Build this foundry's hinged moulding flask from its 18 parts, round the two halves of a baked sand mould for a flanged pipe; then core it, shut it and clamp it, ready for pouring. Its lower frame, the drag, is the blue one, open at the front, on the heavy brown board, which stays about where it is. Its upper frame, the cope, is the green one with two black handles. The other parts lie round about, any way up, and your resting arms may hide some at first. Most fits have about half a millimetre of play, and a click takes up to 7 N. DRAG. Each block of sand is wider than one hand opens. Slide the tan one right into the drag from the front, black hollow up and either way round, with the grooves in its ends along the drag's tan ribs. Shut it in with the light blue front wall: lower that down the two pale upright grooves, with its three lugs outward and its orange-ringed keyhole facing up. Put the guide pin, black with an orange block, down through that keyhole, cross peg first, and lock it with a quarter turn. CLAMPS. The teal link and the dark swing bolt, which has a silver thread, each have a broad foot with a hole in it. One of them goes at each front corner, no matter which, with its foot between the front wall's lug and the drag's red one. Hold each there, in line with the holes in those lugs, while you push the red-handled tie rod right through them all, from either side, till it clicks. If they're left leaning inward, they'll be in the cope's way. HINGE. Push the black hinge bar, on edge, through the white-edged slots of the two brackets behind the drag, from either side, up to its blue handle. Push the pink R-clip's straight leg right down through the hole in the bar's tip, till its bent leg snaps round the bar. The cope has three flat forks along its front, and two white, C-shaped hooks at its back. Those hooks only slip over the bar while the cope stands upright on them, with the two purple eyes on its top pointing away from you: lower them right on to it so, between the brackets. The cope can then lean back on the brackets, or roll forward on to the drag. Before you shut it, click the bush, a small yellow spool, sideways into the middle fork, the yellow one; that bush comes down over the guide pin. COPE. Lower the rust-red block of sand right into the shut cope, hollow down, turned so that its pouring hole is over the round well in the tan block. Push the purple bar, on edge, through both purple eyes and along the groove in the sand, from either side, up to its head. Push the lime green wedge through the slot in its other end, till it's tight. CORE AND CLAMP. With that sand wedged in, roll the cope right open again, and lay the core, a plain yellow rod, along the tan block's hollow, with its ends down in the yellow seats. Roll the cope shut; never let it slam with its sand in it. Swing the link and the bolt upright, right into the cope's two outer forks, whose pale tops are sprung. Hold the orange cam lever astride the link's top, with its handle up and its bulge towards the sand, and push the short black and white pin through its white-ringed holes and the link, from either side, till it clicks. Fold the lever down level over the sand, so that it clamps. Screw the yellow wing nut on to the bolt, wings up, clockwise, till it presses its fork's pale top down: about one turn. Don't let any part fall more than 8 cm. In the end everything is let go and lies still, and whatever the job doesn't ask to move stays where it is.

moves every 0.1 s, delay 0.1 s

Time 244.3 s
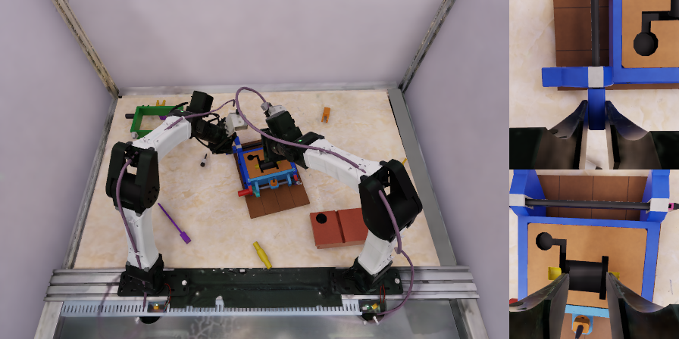C560 R502714386473574562595511528036 L471723393566572521526503404016

hold
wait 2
L500500501500500499521
L500500501500500499521
L500500501500500499520
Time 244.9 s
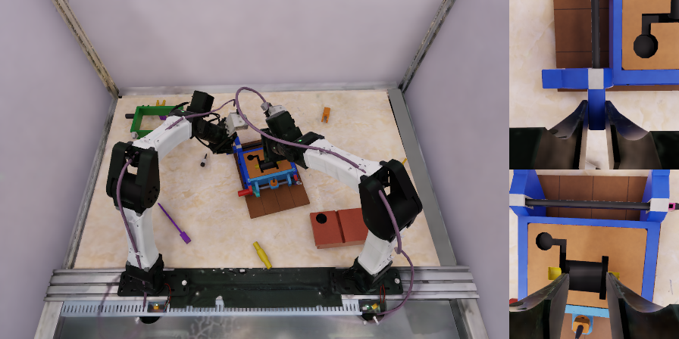C560 R502714386473574562595511528036 L472722393567571520526503404025

L493504500
L489507500
L490507500
L492507499
L488502499
L485497498
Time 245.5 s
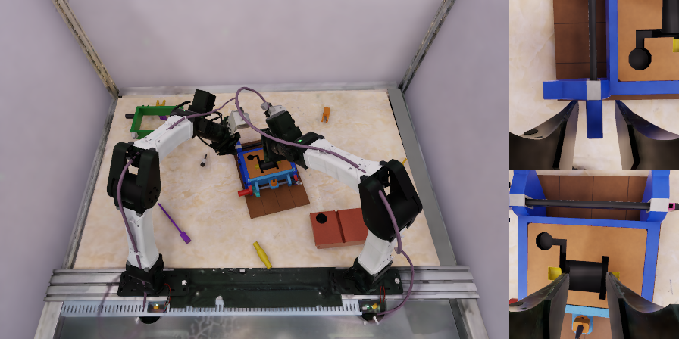C560 R502714386473574562595511528036 L474721393569570520526503403036

L481486496
L479476493
L484475493
L490475495
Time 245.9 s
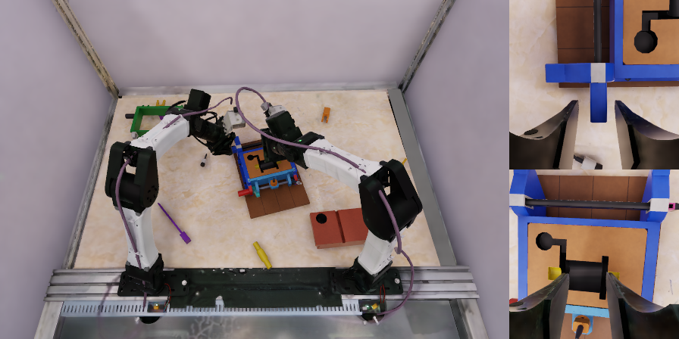C560 R502714386473574562595511528036 L468721393567572519527501404036

L496478496
L498480496
L499481497
L499482498503501499500
